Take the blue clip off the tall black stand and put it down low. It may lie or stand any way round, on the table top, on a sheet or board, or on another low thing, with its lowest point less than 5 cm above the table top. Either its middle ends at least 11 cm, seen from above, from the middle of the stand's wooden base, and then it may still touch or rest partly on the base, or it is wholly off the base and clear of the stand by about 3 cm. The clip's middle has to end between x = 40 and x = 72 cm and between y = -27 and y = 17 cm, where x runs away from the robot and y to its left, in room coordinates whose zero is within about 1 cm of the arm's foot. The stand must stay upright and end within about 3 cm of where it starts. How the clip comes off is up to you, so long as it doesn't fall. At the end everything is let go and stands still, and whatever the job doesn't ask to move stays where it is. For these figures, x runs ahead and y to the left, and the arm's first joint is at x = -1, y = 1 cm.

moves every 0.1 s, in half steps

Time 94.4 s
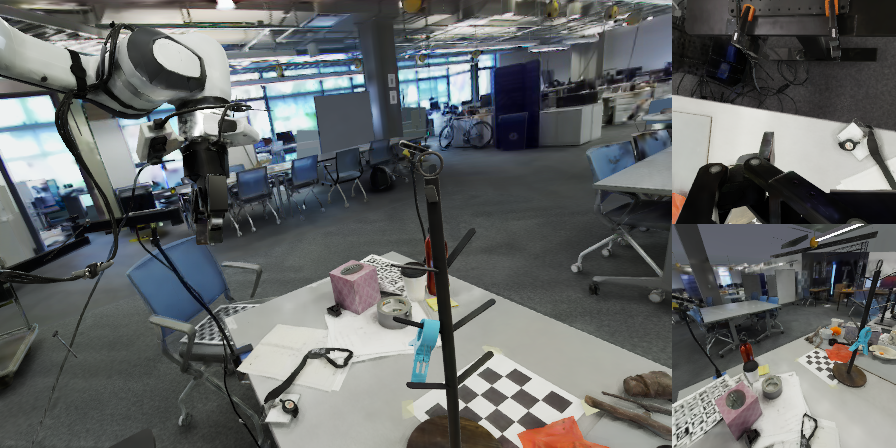C517 R435548380490593463442524578087e374466308

R517510492492486497500
R535520486483474494500
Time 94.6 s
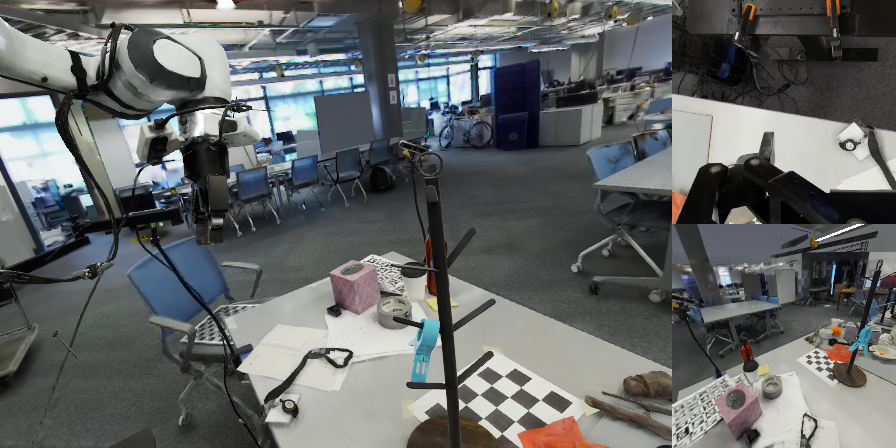C517 R436548379491592462440526576087e374466309

R550528480477462493500
R556534479473456491500
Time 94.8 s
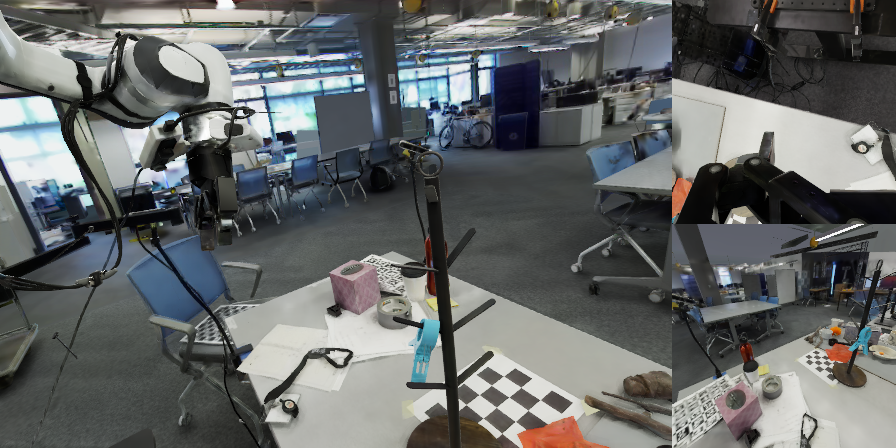C517 R439550377497590456434531569087e376467310

R560536481471452491500
R560534481473452491500
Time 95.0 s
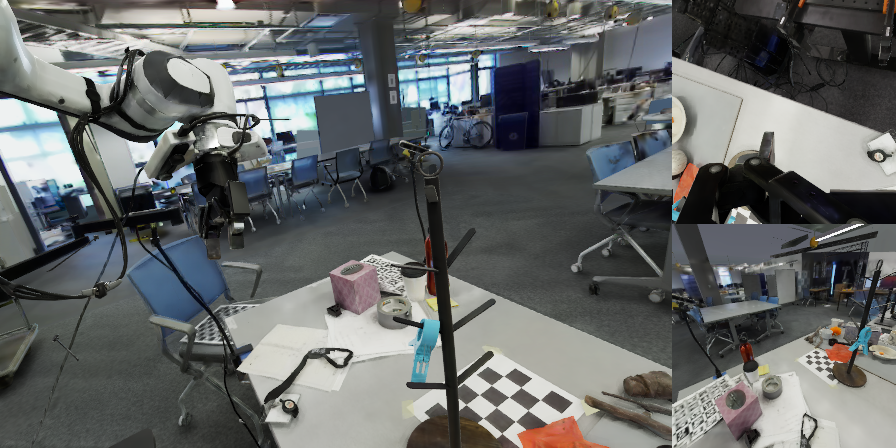C517 R443553375504586449428537559087e378467312

R560534483473450491500
R560532483473450489500
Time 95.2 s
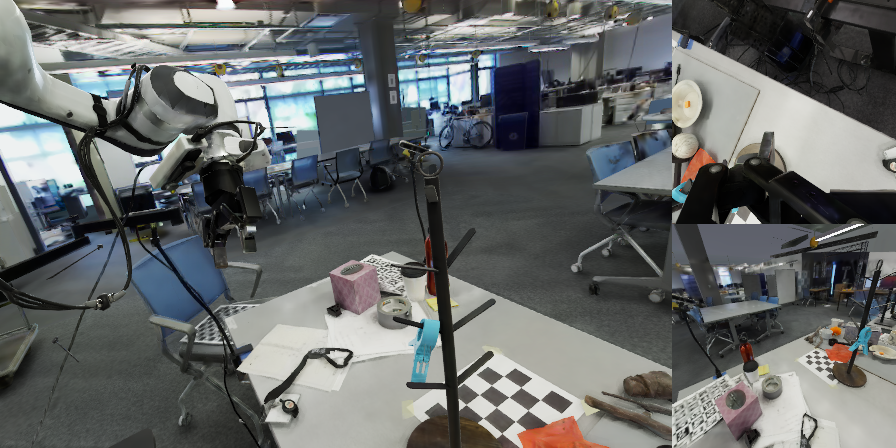C517 R447555374511582444423543547087e379468314

R560530483473450489500
R558530483473450489500
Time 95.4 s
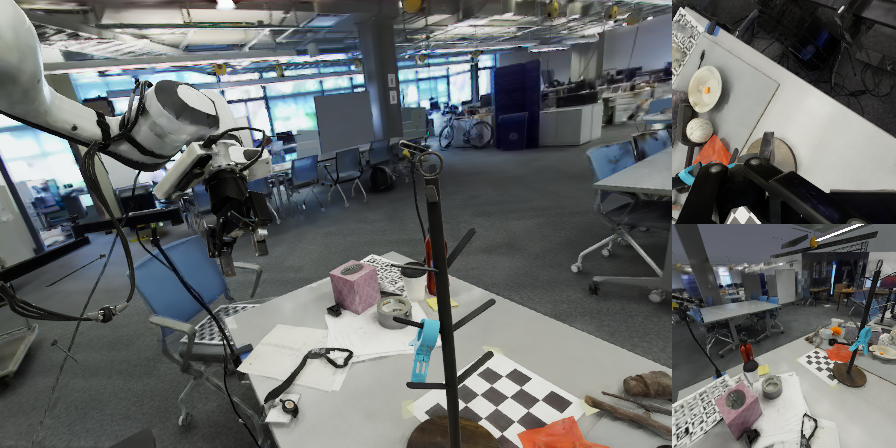C517 R451557373518579441420546538087e380468315

R559528485473450491500
R557528485473450491500
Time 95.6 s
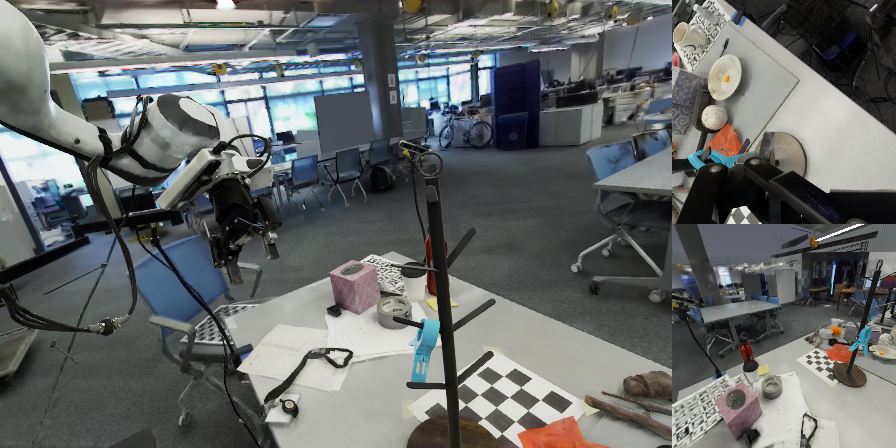C517 R456560371529573438417551522087e381468316

R557528485473450489500
R555528485473450489500
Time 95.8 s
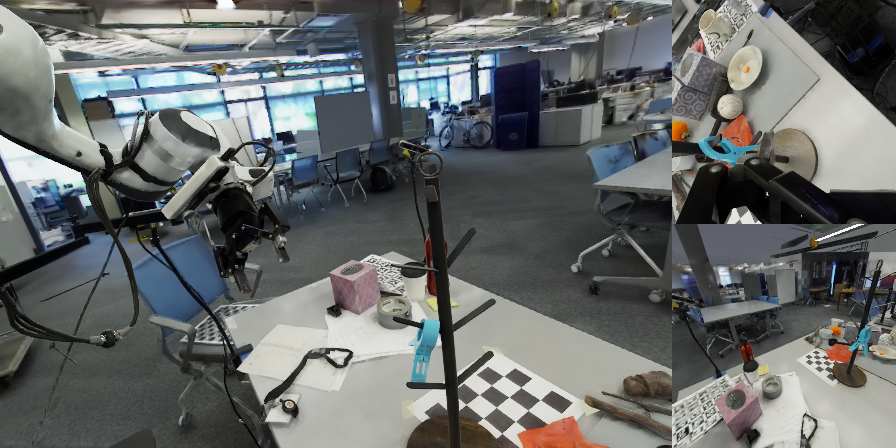C517 R460562370538567437417555508087e381468316

R553528486473450489500
R553526486473452491500
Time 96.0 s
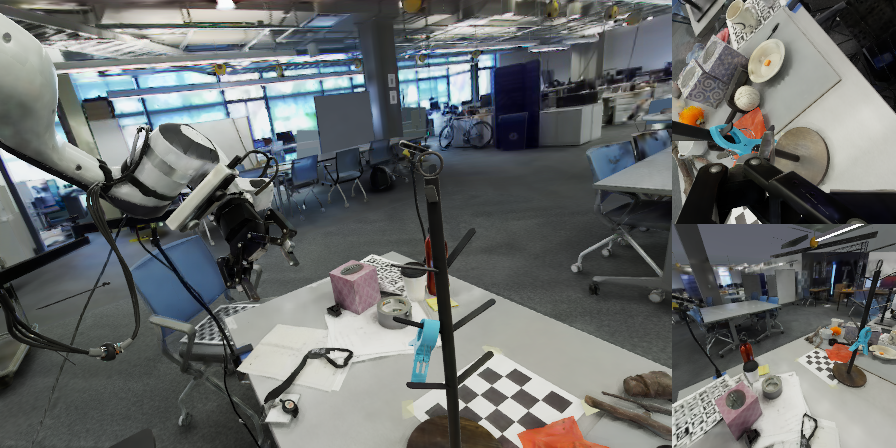C517 R464565369547562437418557495087e382469317

R551526486471452491500
R551524486471452491500
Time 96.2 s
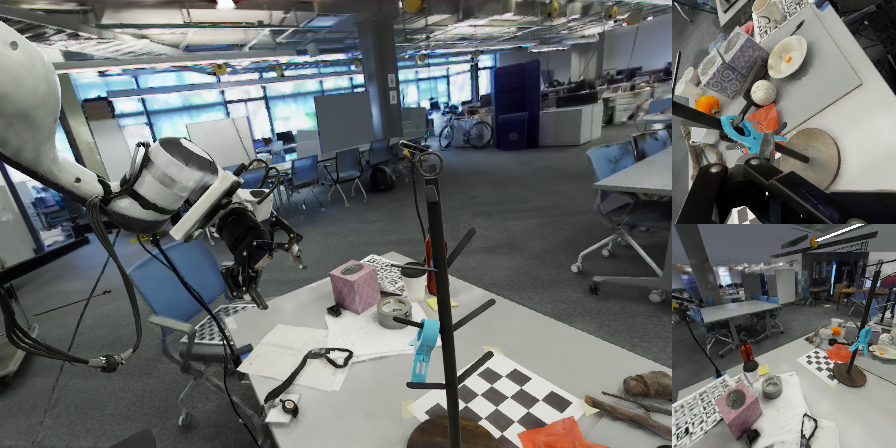C517 R467566368553558438420558485087e382469317

R551526488471450491500
R551526488471450491500
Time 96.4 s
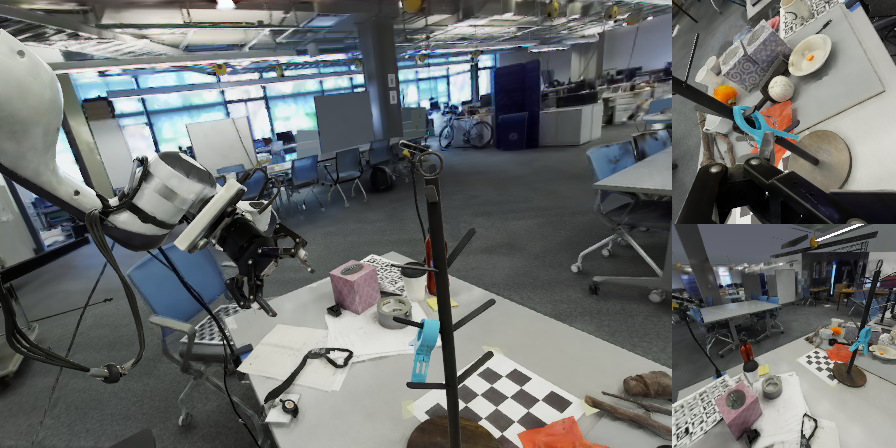C517 R470568367562551440424558471087e382469317

R551526486471452491500
R550526484471454491500
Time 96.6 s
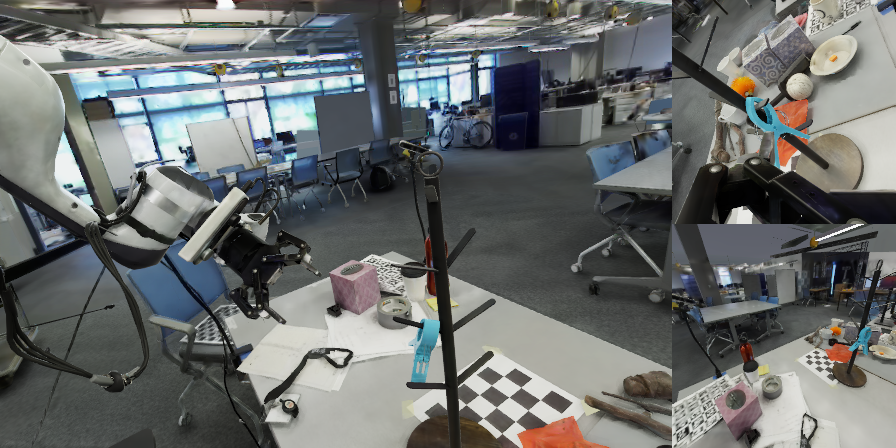C517 R475571366572543446432557455087e382469317

R551526486471454491500
R551528486471454493500
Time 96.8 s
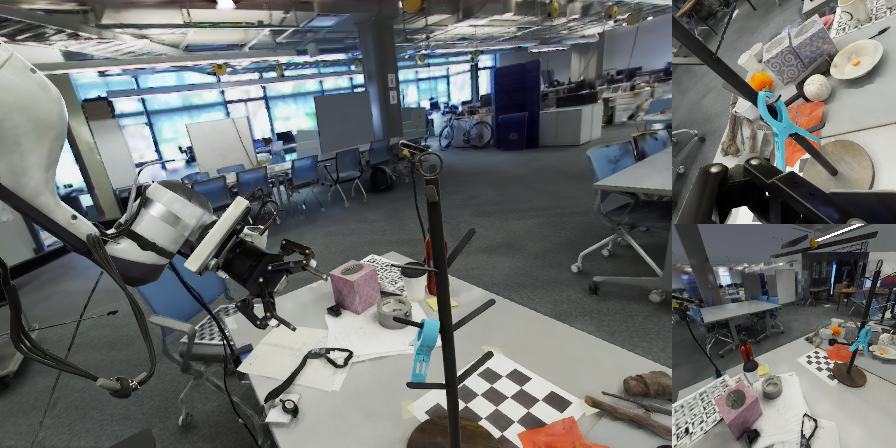C517 R478573365579537451439556444087e383469317

R549528488471454493500
R547528488471454493500
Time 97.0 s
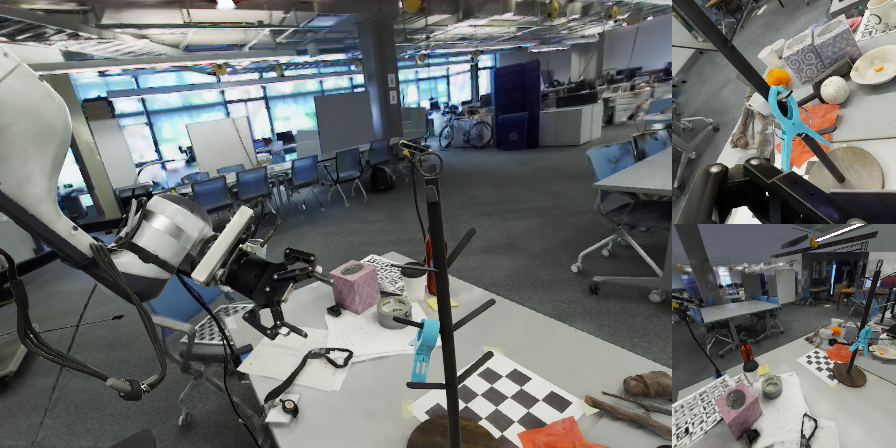C517 R482575364585532458447552433087e384469317

R545526489471454493500
R543526489471454493500
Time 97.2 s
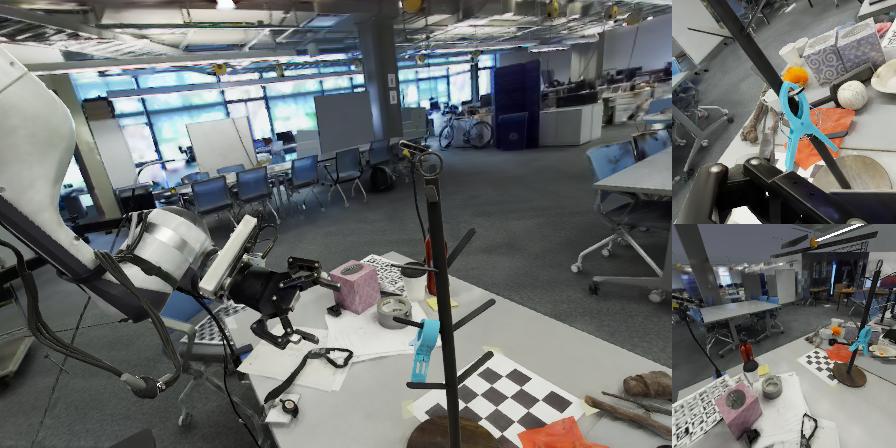C517 R484576363589528464454549426087e385469317

R531520492479468496500
R527518493481470496500
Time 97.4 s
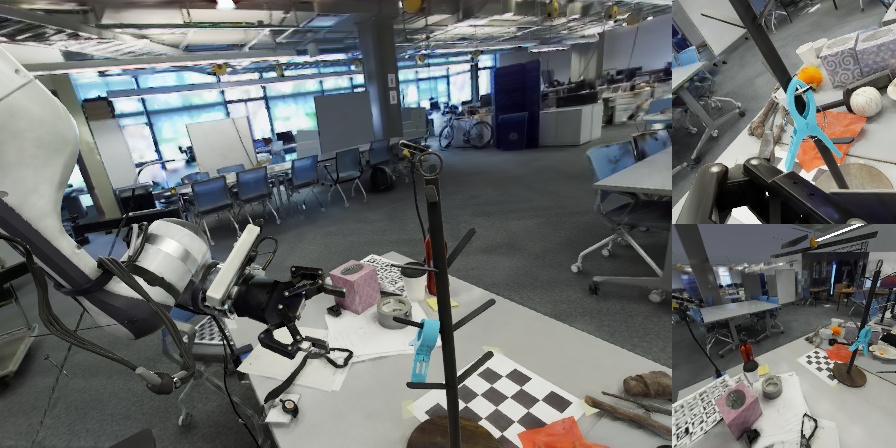C517 R488578362593523472464543417087e386469317

R524516499483472496500
R524516499485472496500
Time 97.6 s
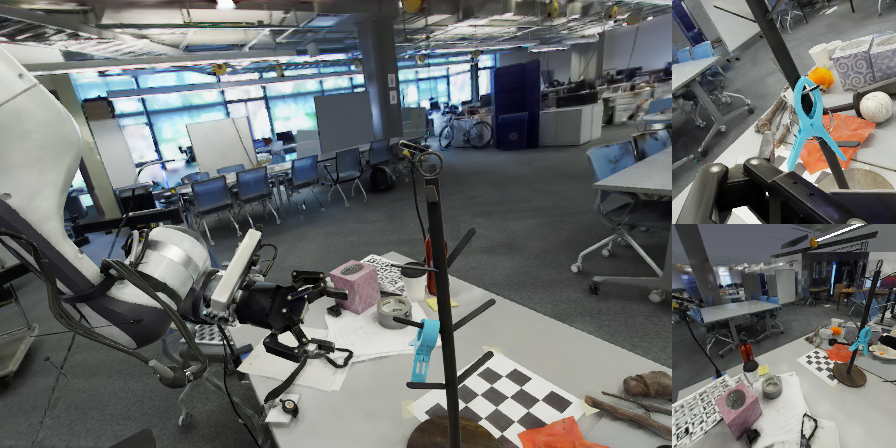C517 R489579362595521477471539413087e387470317

R518514496490480497500
R518514496492482499500
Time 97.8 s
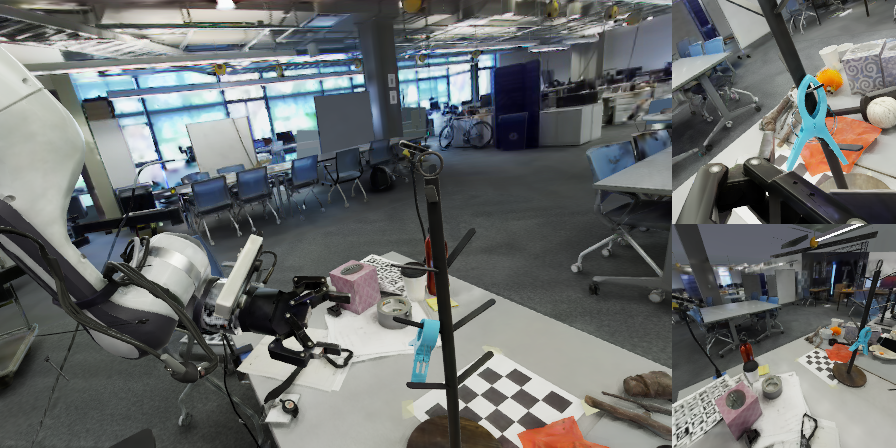C517 R491580362596519481475536410087e388470317

R516512498494482499500
R518512498492482499500
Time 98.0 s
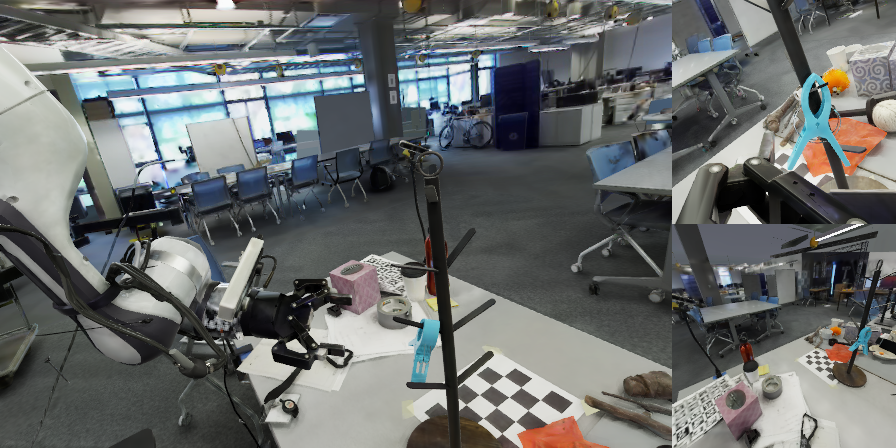C517 R492581362597518485479534408087e389470317

R518514496492482499500
R518514496492482499500
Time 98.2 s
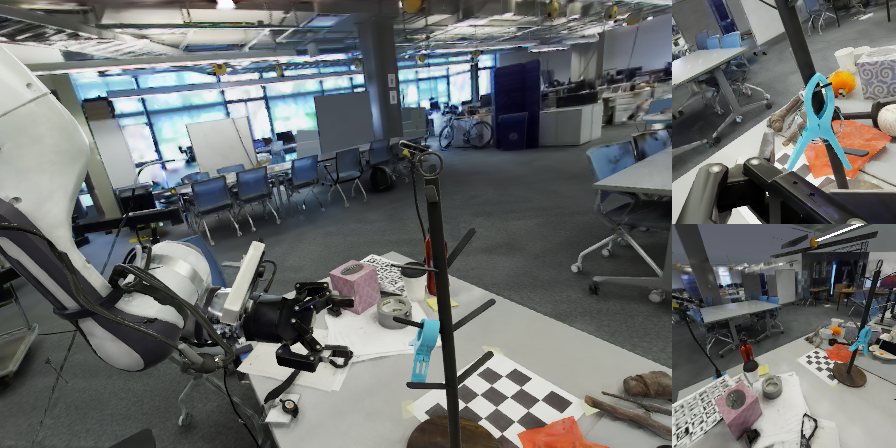C517 R493581362598517488484531406087e390470316

R514512496496486498500
R508508497500492500500
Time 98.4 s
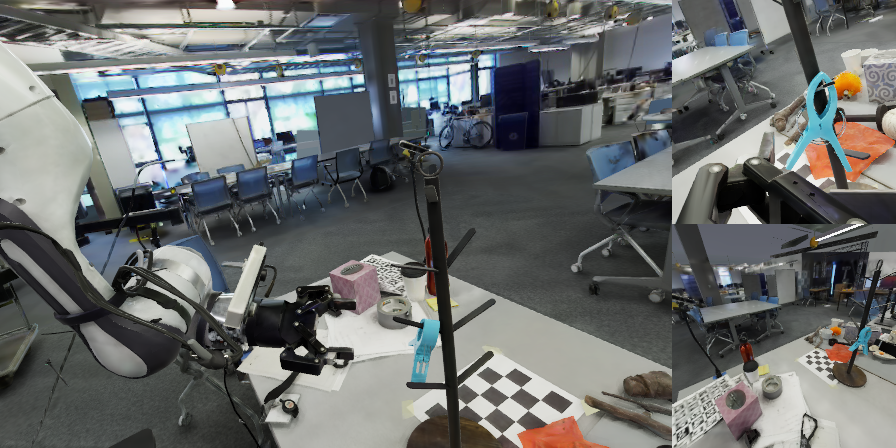C517 R494582361598516491486529405087e390470316

R504506500
hold
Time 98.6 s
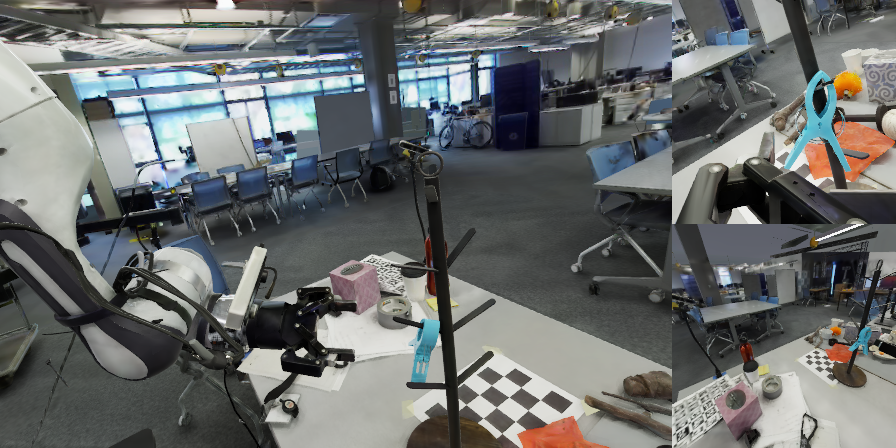C517 R494582361598516491487529405087e391470316

hold
hold
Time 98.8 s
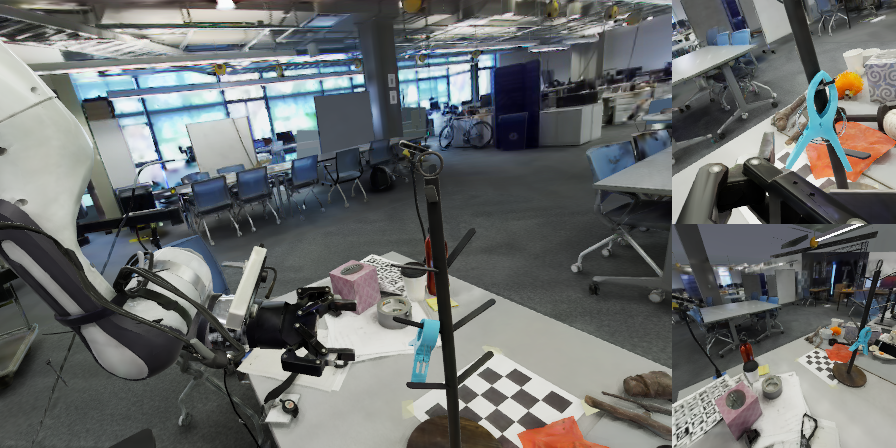C517 R494582361598516491487529405087e391470316

hold
hold
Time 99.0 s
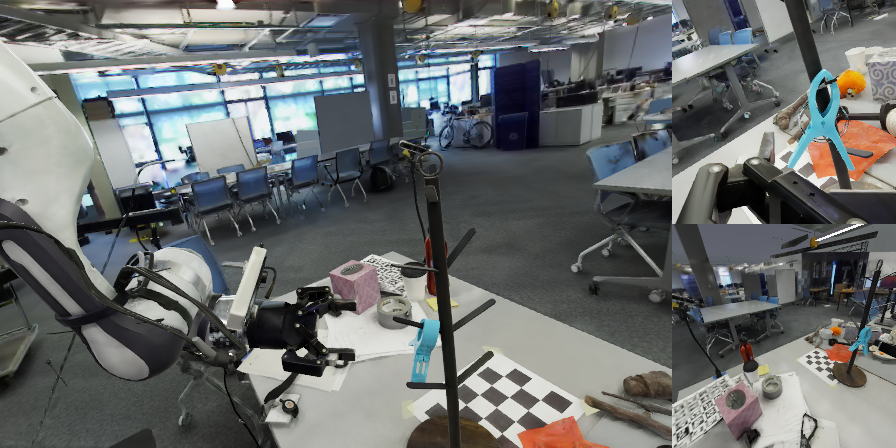C517 R494583362598516493488530405087e391470316

hold
hold
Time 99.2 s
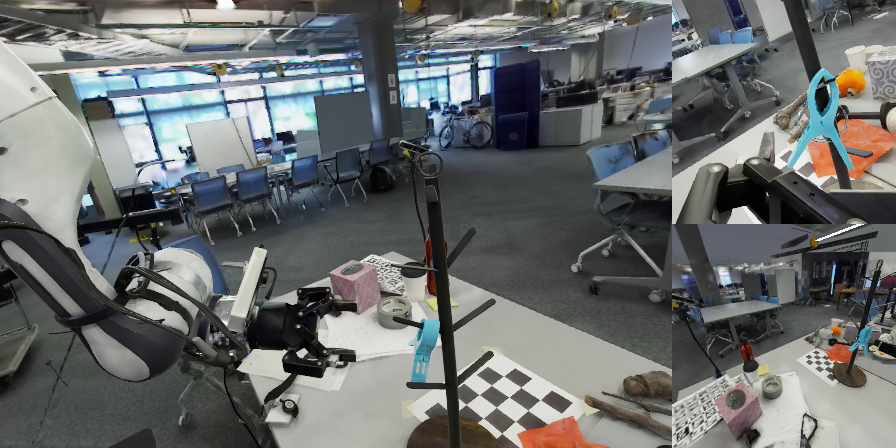C517 R494583361598516493488530405087e391470316

hold
hold
hold
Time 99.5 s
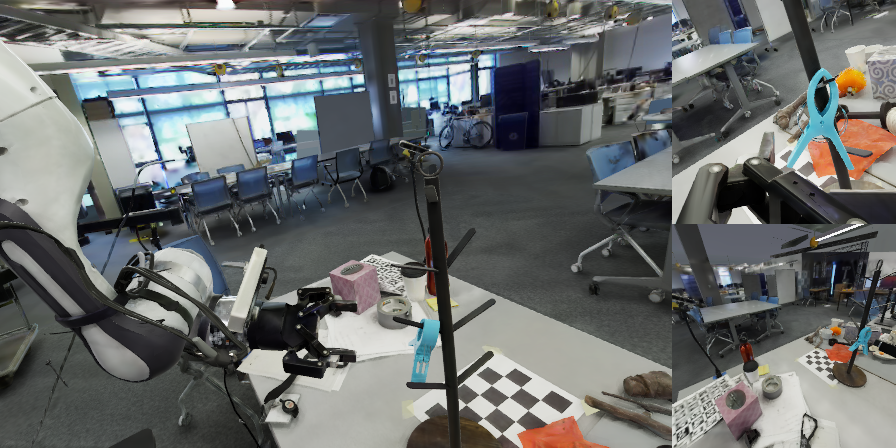C517 R494583361598516493488530405087e391470316

R530496494499504492488
R559494487498510482488
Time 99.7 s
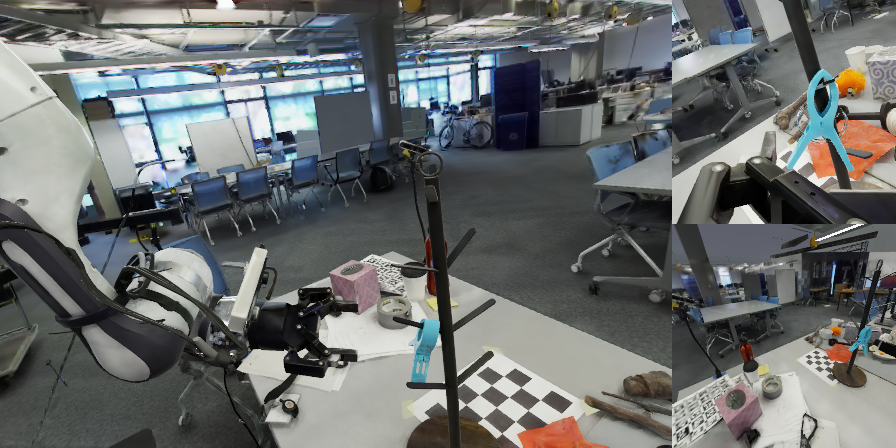C517 R495582361599515492488530406081e391471317

R579496485497514476491
R589506489499516476488
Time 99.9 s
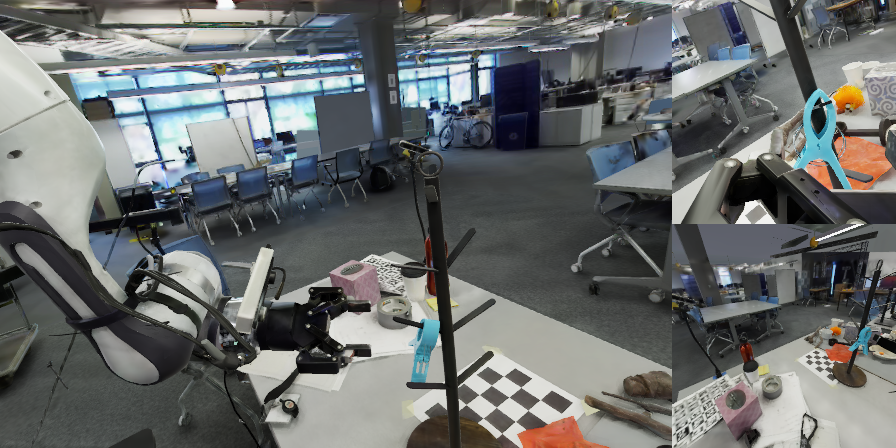C517 R500580358599509489487531406075e395472318

R586518496499516478489
R577520501500514480488
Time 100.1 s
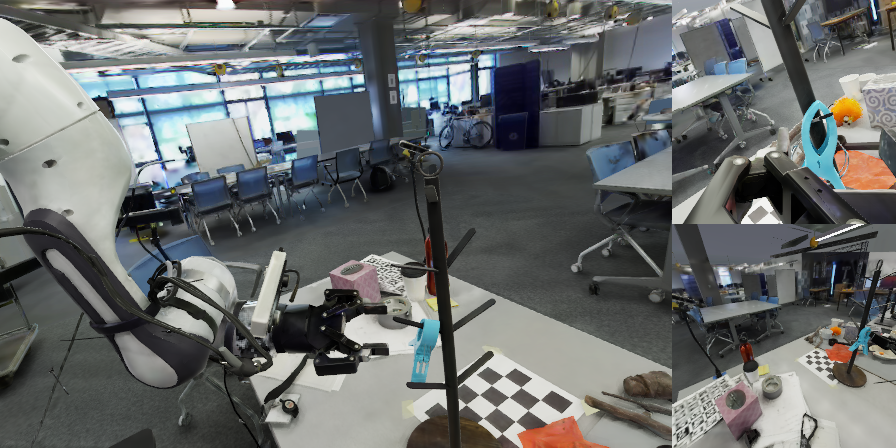C517 R505581357599506486485532406067e399474320

R567520504498512482500
R555516504498510484500
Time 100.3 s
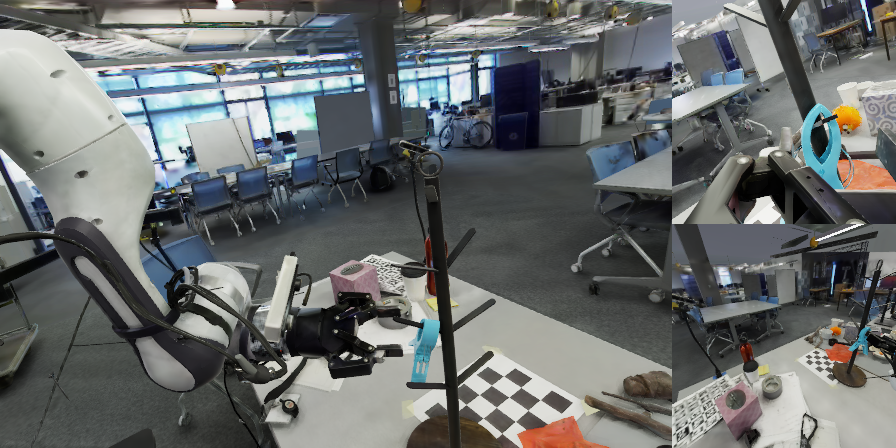C517 R510582357599501483484532407064e405477323

R543510505499508488500
R535506504499506490500
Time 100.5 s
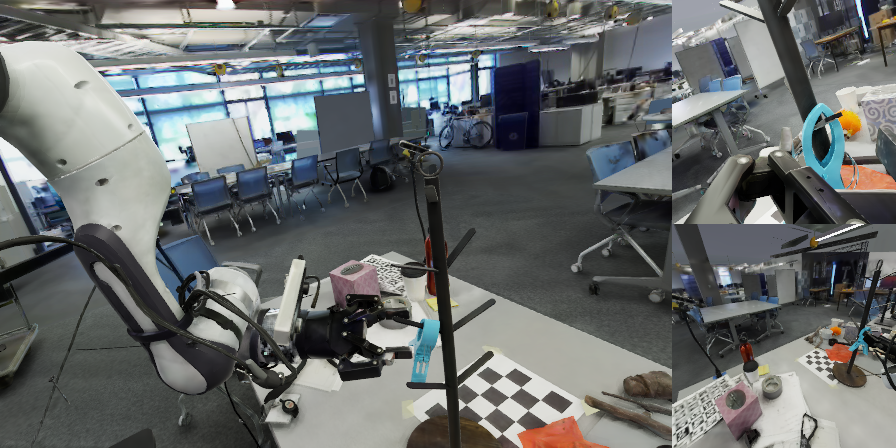C517 R513583357598499482483532407064e408479325

R531502504499504492500
R529502503499504494500
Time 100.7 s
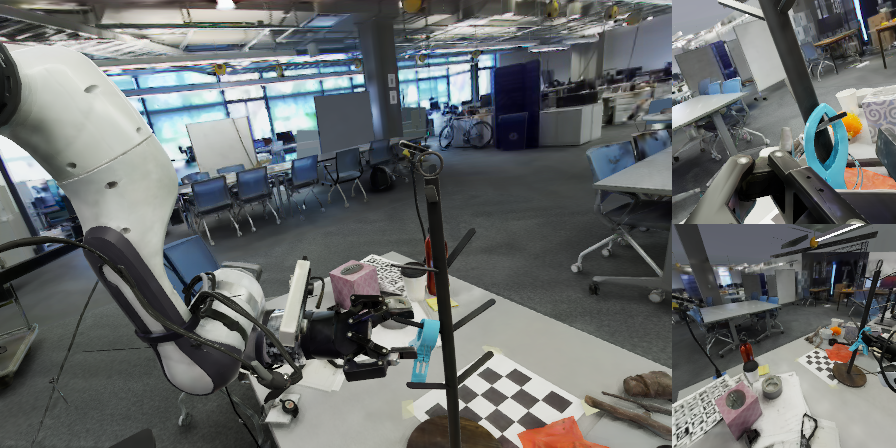C517 R515584357598498481483532407064e409480325

R527502503
R527502503
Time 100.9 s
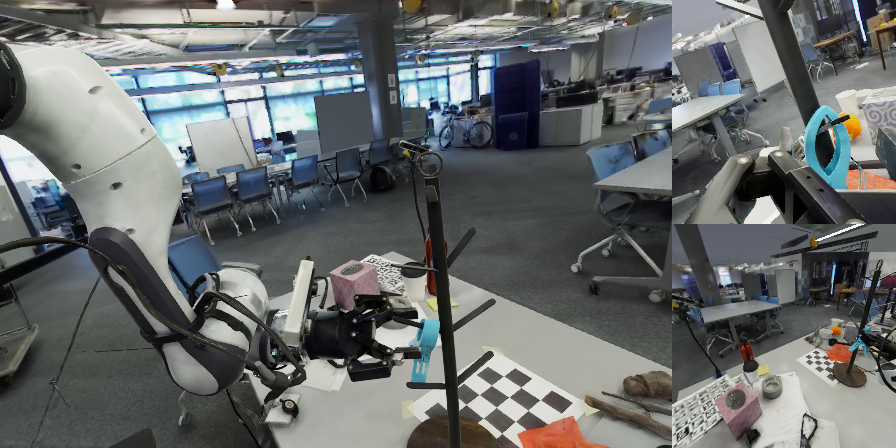C517 R516584356598498481482533407064e410481325

R523502503
R517504504
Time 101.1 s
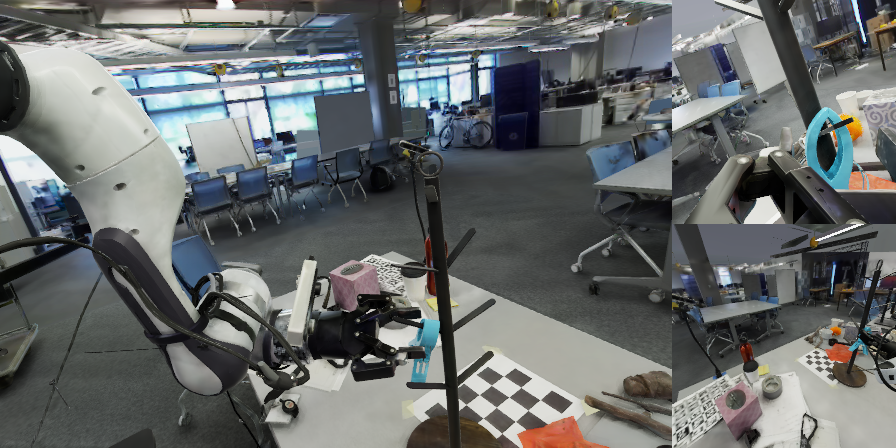C517 R517584356598497480482533407064e410481325

R513504505
R509504505
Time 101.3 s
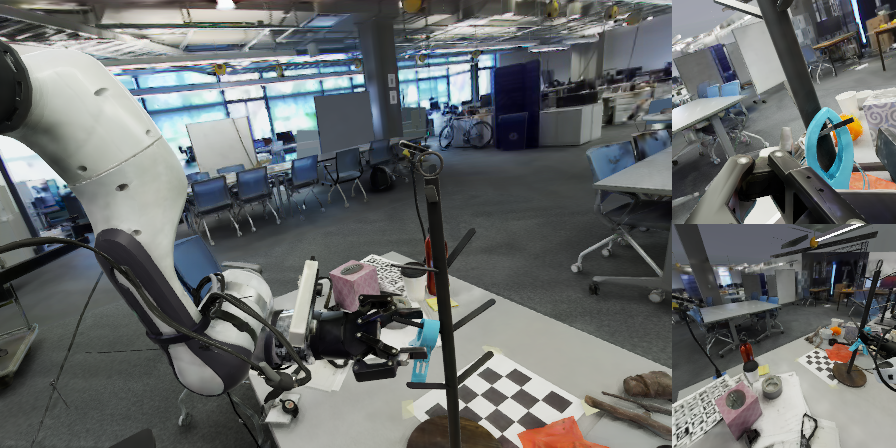C517 R518584356598497480482533407063e411482326

R507502505
R507500505
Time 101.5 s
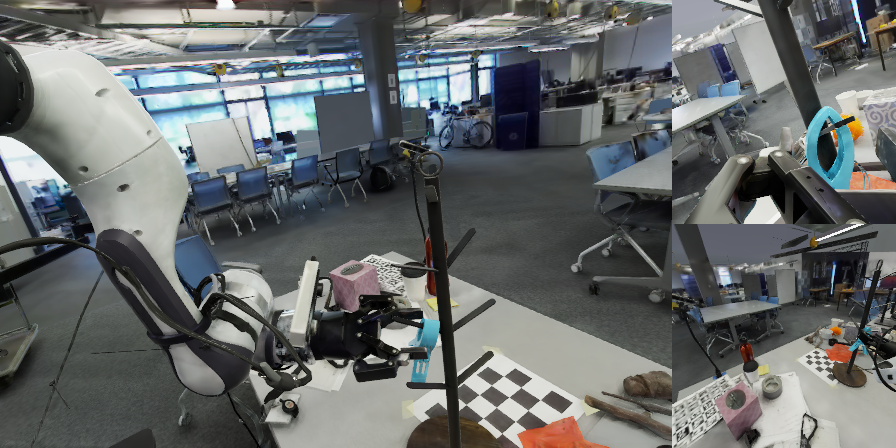C517 R518584356598497480482533407063e411482326

R507500505
R504500504
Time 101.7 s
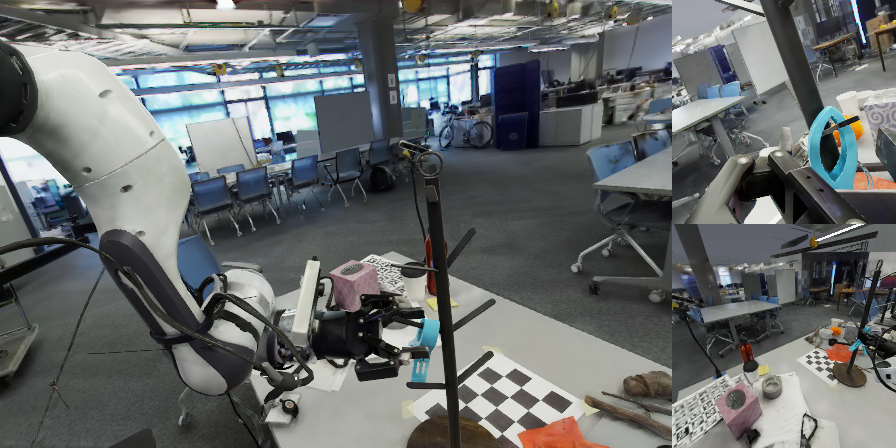C517 R519584357598497480482533407063e411482326

hold
hold
